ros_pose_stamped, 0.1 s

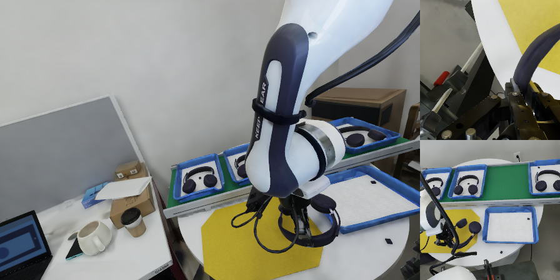R 328 85 121, -25 -4 -97, 77 -61 -17, 12. Camera 58 315 599, 90 -17 -40, -28 -93 -24
pose: {position: {x: 0.3282, y: 0.0849, z: 0.1214}, orientation: {x: -0.890, y: -0.438, z: 0.124, w: 0.037}}
gripper: {position: 0.0122}

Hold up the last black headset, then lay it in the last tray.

pose: {position: {x: 0.3251, y: 0.0475, z: 0.1536}, orientation: {x: -0.835, y: -0.500, z: 0.217, w: 0.070}}
gripper: {position: 0.0000}
